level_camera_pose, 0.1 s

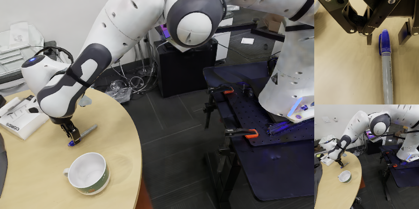R -400 612 464, -5 100 -7, -74 1 67, 51. Camera 645, -8 70 71, 99 11 0
R400653366495600493426501567051

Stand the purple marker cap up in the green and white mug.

R399656365494600494427500568050
